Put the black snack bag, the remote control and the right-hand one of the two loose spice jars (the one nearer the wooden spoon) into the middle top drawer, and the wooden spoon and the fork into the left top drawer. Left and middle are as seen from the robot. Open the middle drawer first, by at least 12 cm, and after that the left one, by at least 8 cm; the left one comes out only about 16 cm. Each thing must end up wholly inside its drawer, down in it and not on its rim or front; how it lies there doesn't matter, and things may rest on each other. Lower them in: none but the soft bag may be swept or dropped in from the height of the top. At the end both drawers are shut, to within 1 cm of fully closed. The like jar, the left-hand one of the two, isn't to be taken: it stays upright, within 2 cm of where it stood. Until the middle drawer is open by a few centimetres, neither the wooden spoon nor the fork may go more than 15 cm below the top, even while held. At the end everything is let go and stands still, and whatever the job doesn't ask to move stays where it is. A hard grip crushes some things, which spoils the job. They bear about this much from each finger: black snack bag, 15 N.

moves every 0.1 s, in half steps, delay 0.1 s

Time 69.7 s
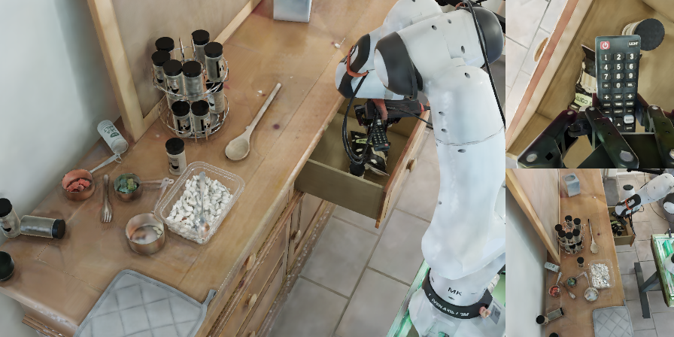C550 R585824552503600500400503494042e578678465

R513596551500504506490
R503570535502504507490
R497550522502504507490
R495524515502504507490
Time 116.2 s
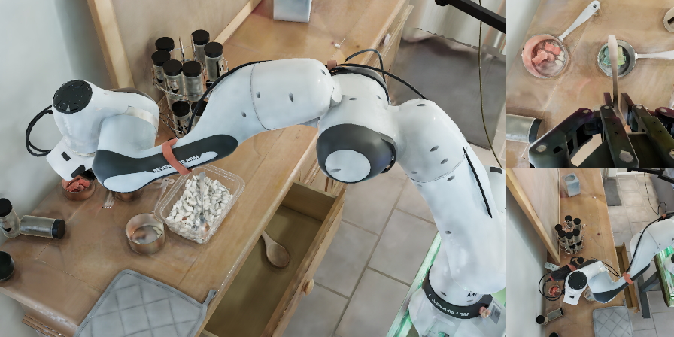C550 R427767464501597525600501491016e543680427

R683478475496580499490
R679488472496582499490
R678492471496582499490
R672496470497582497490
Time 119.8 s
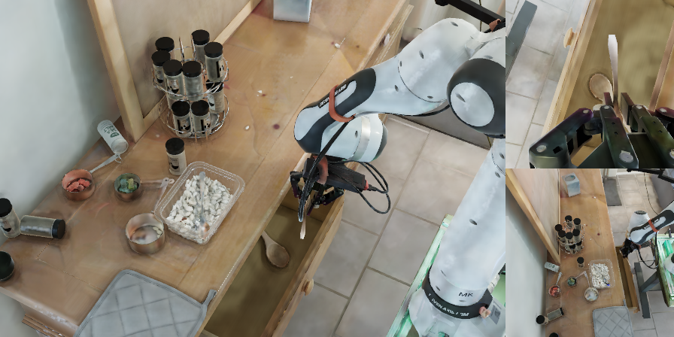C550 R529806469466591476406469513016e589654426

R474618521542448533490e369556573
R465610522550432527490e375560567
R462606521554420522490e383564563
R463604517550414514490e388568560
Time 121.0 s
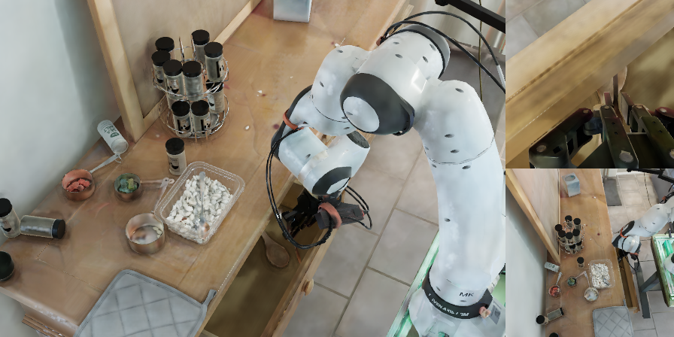C550 R521840476461591485421459454016e556675444

R480568498487516496490
R483550494490510499490
R485532493491506501490
R486518491493502502490
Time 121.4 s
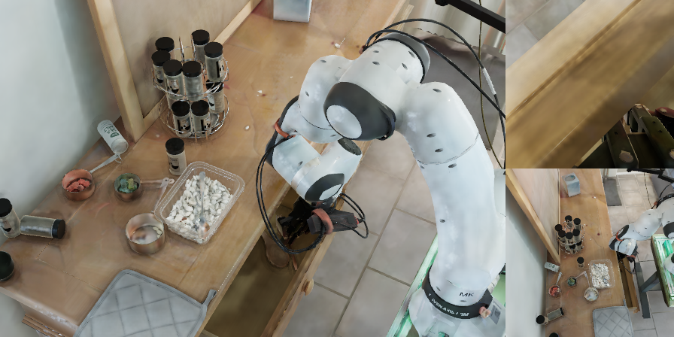C550 R520847477463591484417460461016e551681447

R486510491495500503490
R487506489495500503490
R487506487495498503490
R491506489
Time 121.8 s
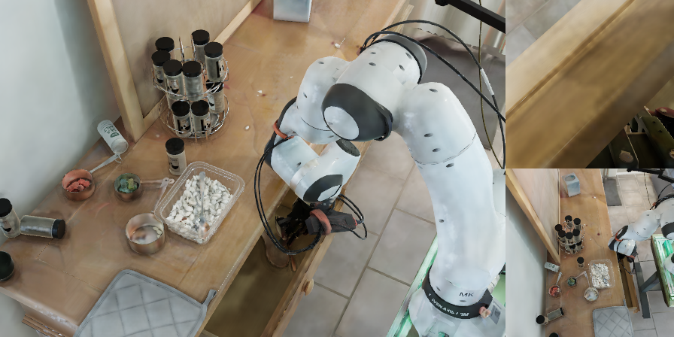C550 R519847476462591484417459462016e551682448

R496506492
R499504496
R503502499
hold
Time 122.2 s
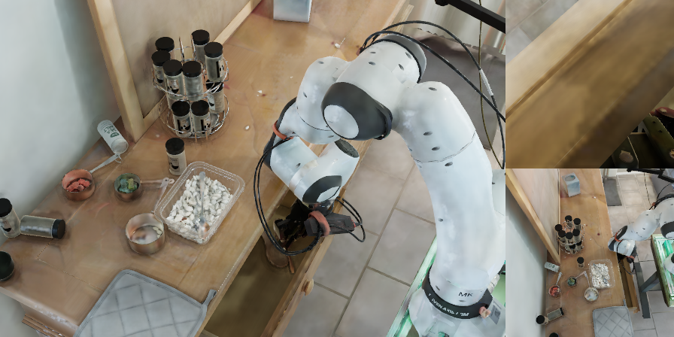C550 R519848476462591482418458462016e551683449

hold
hold
hold
R500500500500500500520
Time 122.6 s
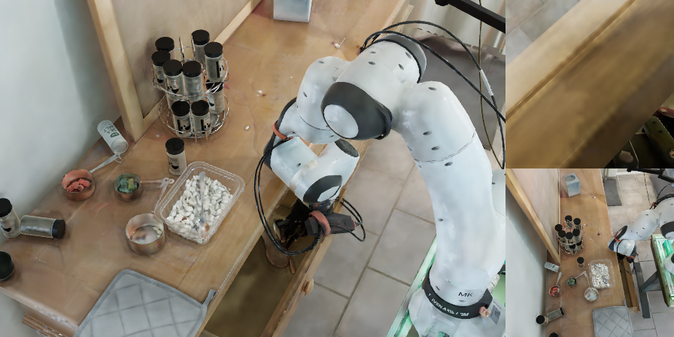C550 R519848476462591482418458462016e551683449

R498500499500500500520
R500500500500500500520
R500498500500500500512
R503480499503494503500
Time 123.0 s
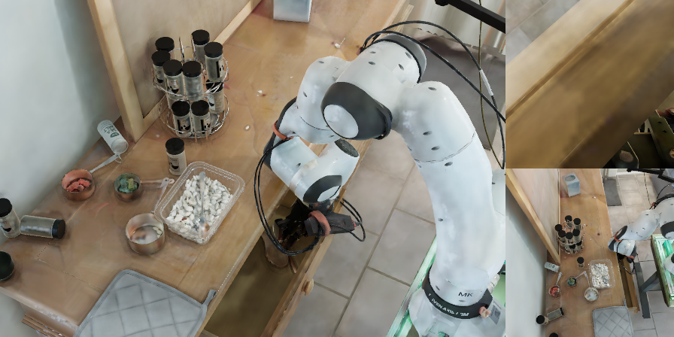C550 R519848476462591482418458462036e551683449

R505460497509488505500
R513424494516476509500
R520392490522464511500
R535374482514484509500
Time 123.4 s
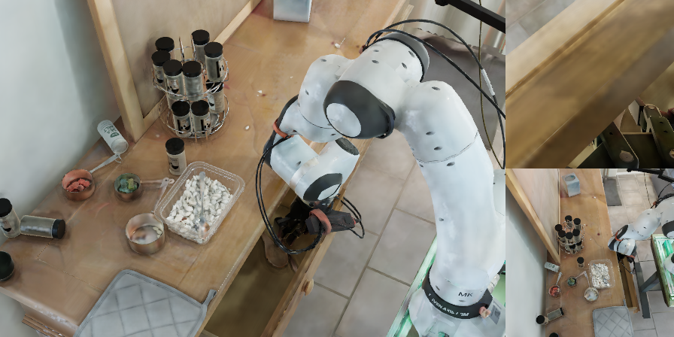C550 R518844476461590482423457454036e554679447

R545364479505508504500
R564364466498506499492
R580364454495494496492
R599378442495478496488
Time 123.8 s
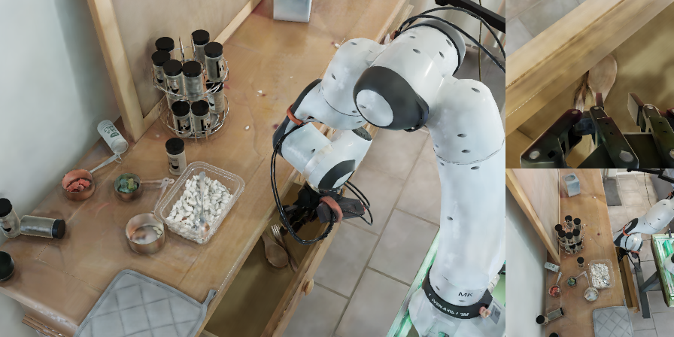C550 R524827474460590482424456452027e566667440

R612392433496472499495
R622426422497480503495
R628454416499490508500
R612506421503498518500
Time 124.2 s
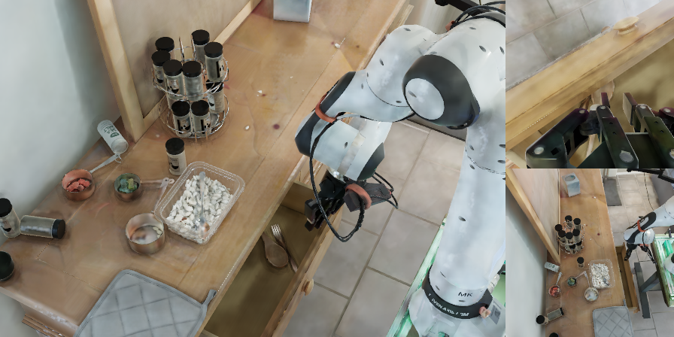C550 R539817467465591477428458445022e581658433

R593546434509500524500
R557588460514502530500
R531620483517502531500
R512638502517502526500
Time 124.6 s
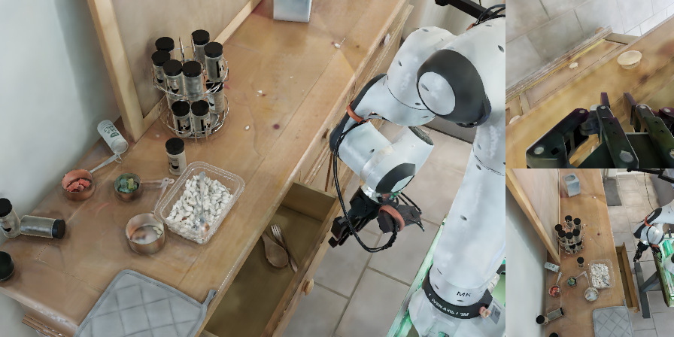C550 R549823457451585481434449445022e581659436

R502648520517502520500
R501628528513500513500
R502606526513500506500
R503570522510498501500
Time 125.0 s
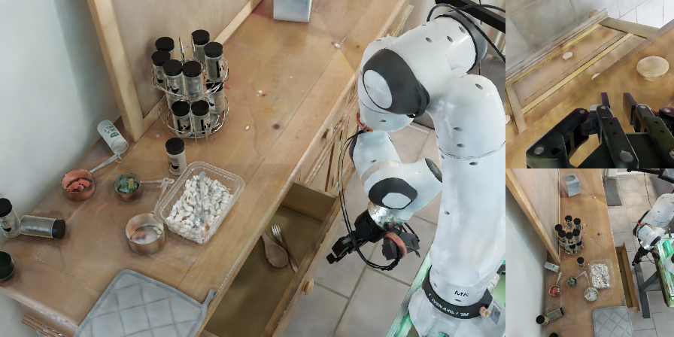C550 R548839458442580485438445444022e568671450

R503540518508498501500
R502518513506498500500
R500508513508500501500
R501504509508500501500
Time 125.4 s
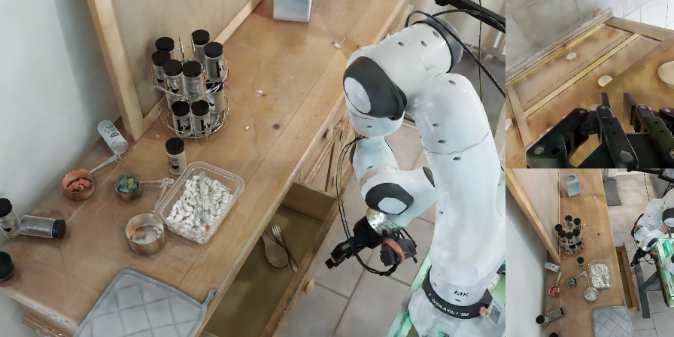C550 R548844459442580485438445443022e563677455

R504504508506500500500
R503502503
R504502501
R504502501
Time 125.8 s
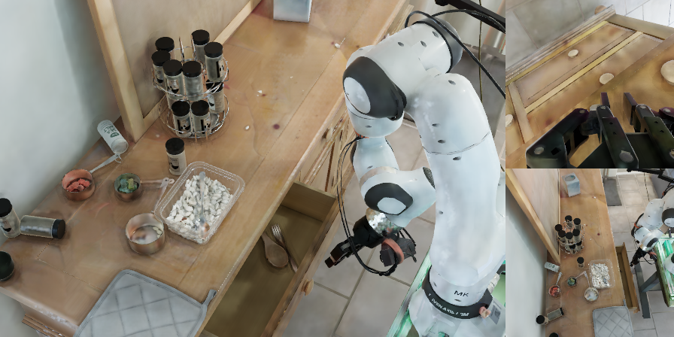C550 R548844460442581487439447442022e563677455

hold
hold
hold
hold
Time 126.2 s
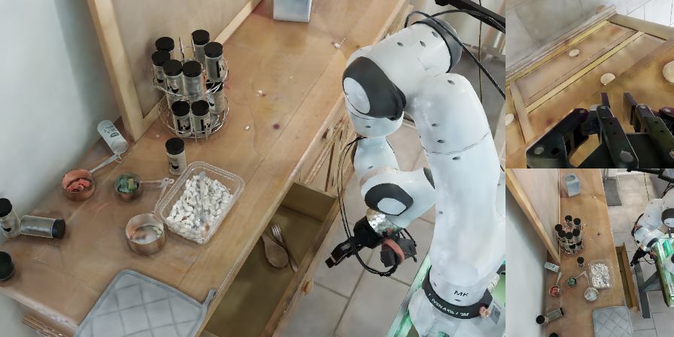C550 R548844460442581488438447442022e562678455

hold
R483498507501500503500
R467498517503502505500
R445498526505502510500
R430500534506502513500
R412502543508502515500
R392504553508504520500
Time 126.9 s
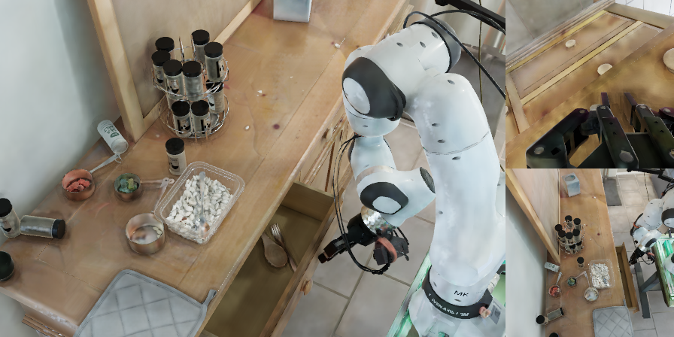C550 R543844463439579491440446441022e562678456

R375502562509504524500
R367502566511504525500
R374502564510502522500
R384500559508502520500
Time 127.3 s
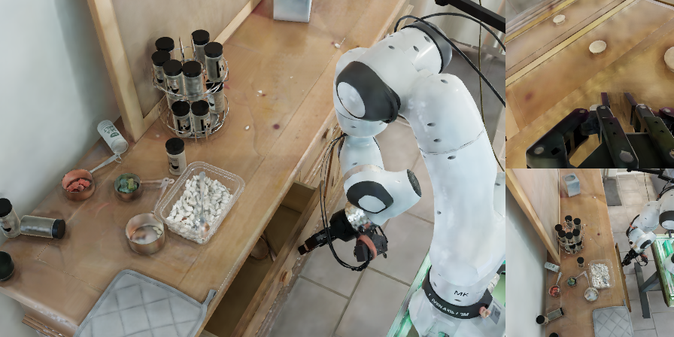C550 R527844472431572496444443440022e559681457

R399500551508502515500
R409500546506502513500
R425500537503500509500
R438500528502500507500
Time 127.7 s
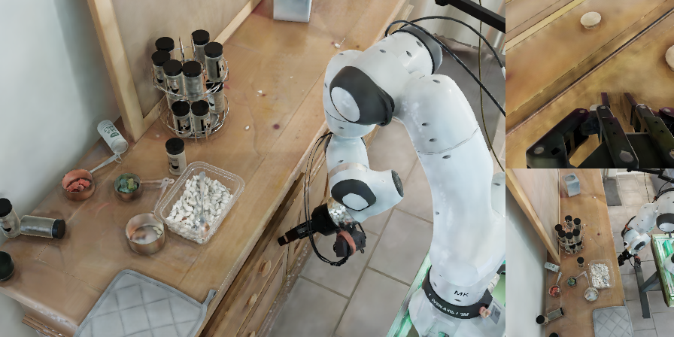C550 R516844478426567499447442438022e557684458

R448500525
R453500521
R454500519
R453500521
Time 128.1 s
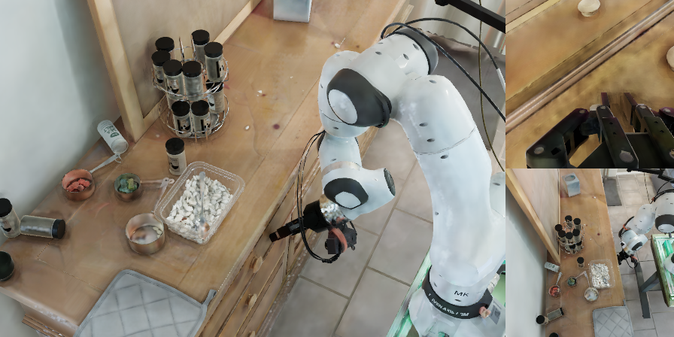C550 R512844480425566499449441437022e556686458

R451500520
R453500521
R461500517
R468498513
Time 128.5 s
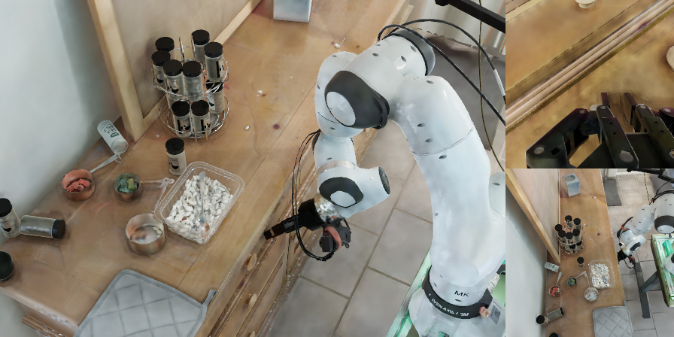C550 R508844482424565499450441437022e555686458

R474498508
R474498508
R474498508
R474498508
R474498508
R474498508
R494500500
R515500494
R530494486496502494505
R542488480494500492505
R566472471492498487515
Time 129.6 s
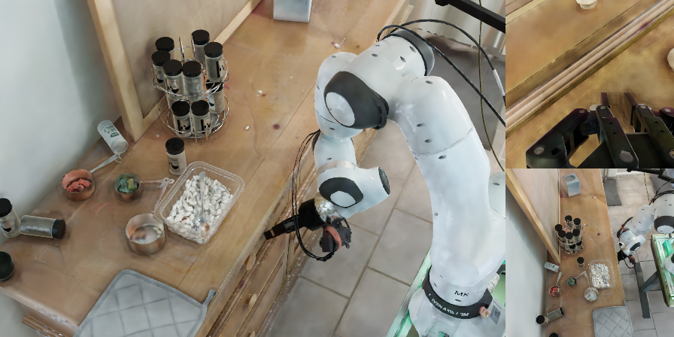C550 R511845481425566500448441438027e555686458

R583452464491496482511
R602426466487494475537
R612406467484494472529
R601398474484496472540
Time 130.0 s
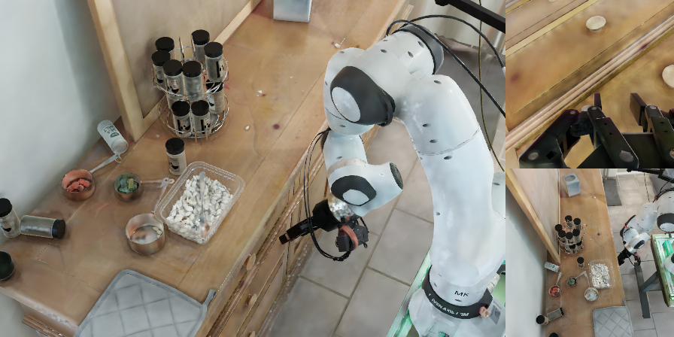C550 R522843478431572495445443439042e558681456

R588400480487498475536
R564418483489498482534
R545438483492500487525
R528458484494500492517
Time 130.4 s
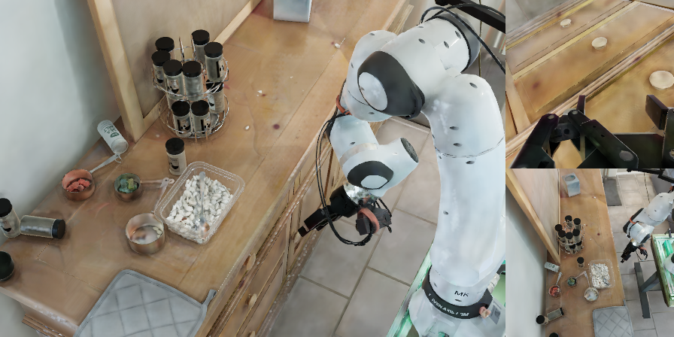C550 R534831476440579489440446440079e568670449

R519474487496500492508
R514482490497500495500
R511486493497500495500
R508488494
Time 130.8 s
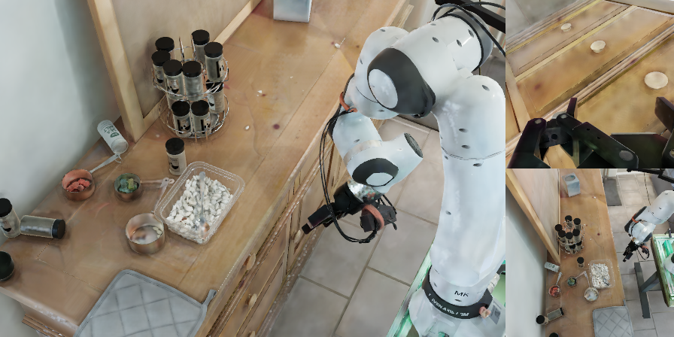C550 R536830475441580489440447441088e571667447

R508486496
R505486497
R503488497
R501492496
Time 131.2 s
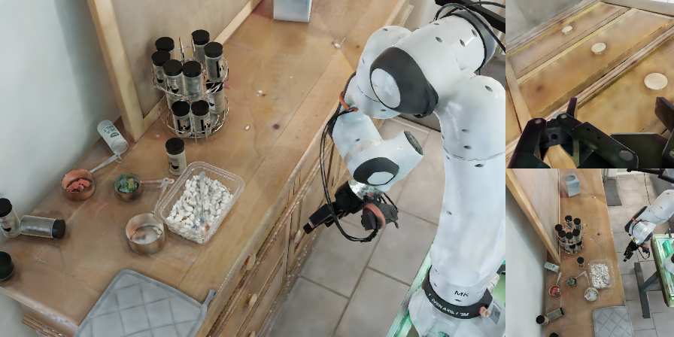C550 R537828475442581488439447441088e572666446

R501498496
hold
R499504497
R498504499
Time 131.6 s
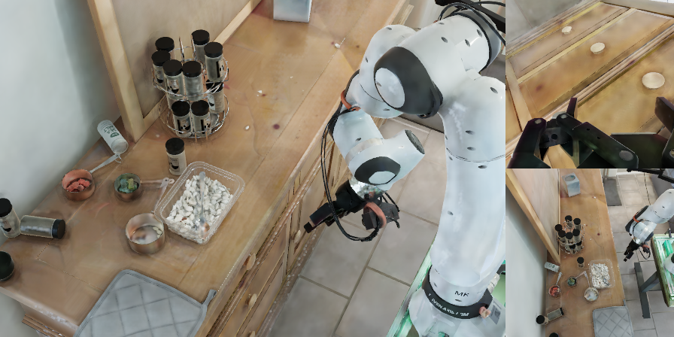C550 R537828474442581488439447441088e573665445

R499504502
R499504502
R501504503
R501504503
R499504502
R499504502
R499504502
R499504502
R499504502
R499504502
R499504502
R499504504
R497502503
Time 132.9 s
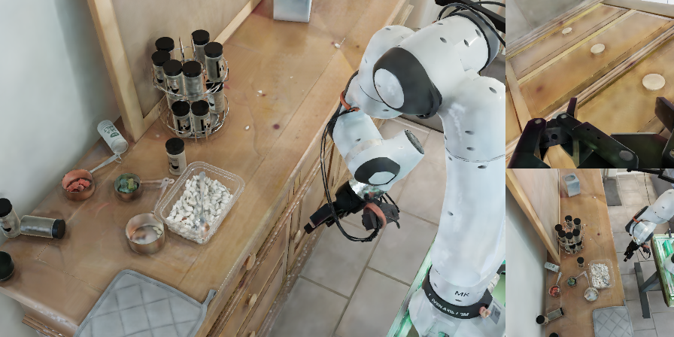C550 R537828474442581488438447441088e572666445

hold
hold
hold
hold
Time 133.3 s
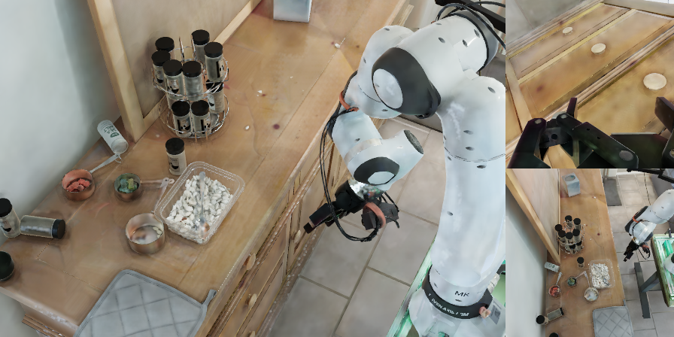C550 R537828475442581488438447441088e572666445

hold
hold
hold
hold
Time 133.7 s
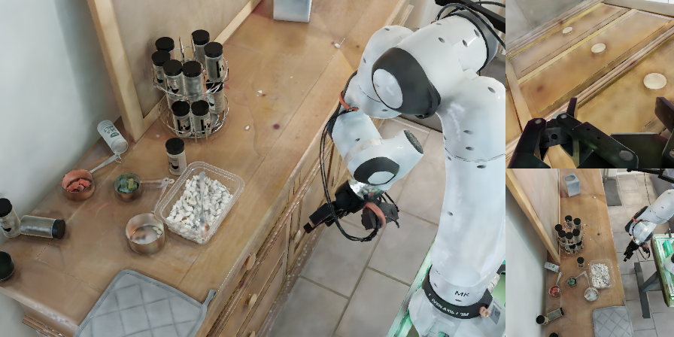C550 R537828475442581488438447441088e572666445

hold
hold
hold
hold
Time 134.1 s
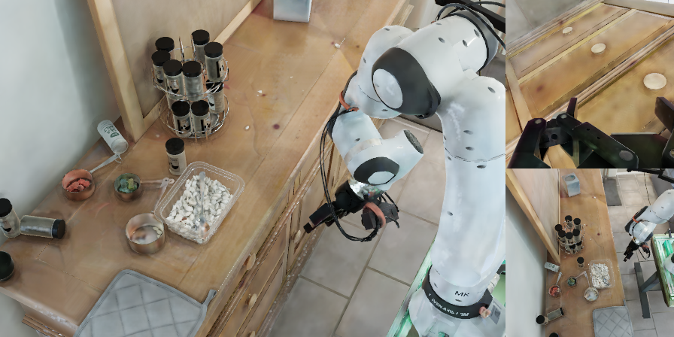C550 R537828475442581488438447441088e572666445

hold
hold
hold
hold
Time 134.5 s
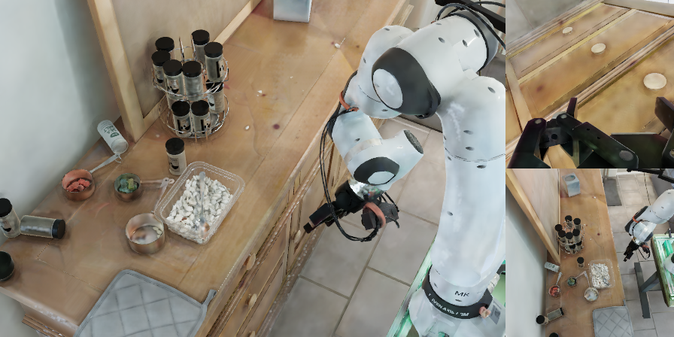C550 R537828475442581488438447441088e572666445

done
